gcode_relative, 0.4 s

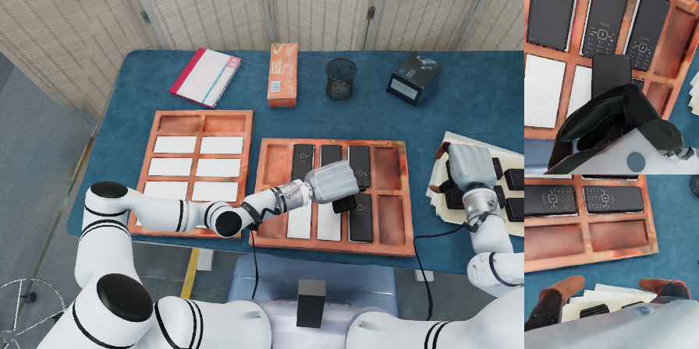R 389 -288 128, 28 38 -88, 96 -17 23, 65, tips -6 81 134, -13 139 147, -18 83 83, -33 84 73, -48 86 62. L 331 -67 114, 8 -23 -97, 24 -94 24, 54, tips 11 86 127, 27 131 147, 33 80 94, 46 78 77, 62 74 66. Camera 3 2 889, 43 15 -89, 9 -99 -12

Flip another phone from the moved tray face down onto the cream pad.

T1 G91 G1 X7.7 Y36.6 Z18.6 A13.4 B-5.3 C-3.0 S72.9
T2 G91 G1 X28.5 Y-15.0 Z28.9 A-8.1 B12.5 C5.6 S32.4
